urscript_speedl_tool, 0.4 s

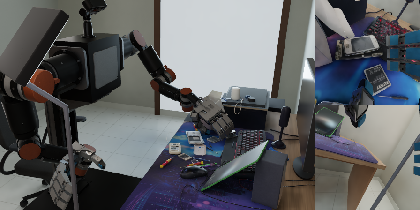R -240 650 1009, 88 36 -32, 43 -31 85, 141, tips -102 -34 149, -164 -200 127, -135 -219 125, -105 -237 123. L 302 718 1524, 41 84 34, 79 -15 -59, 54, tips -100 61 138, -107 129 140, -80 144 139, -50 153 132. Camera 754, 0 34 94, 100 0 0

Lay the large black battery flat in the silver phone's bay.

speedl(in_tool([0.000, 0.000, 0.000, 0.00, 0.00, 0.00]), a=5) # right
rq_move(1) # right
set_thumb([0.000, 0.000, 0.000]) # right
set_index([0.000, 0.000, 0.000]) # right
set_middle([0.000, 0.000, 0.000]) # right
set_ring([0.000, 0.000, 0.000]) # right
speedl(in_tool([-0.005, -0.001, 0.014, 0.00, 0.01, 0.00]), a=5) # left
rq_move(148) # left
set_thumb([0.000, 0.000, 0.000]) # left
set_index([-0.005, 0.008, 0.002]) # left
set_middle([-0.004, 0.008, 0.002]) # left
set_ring([-0.004, 0.007, 0.003]) # left
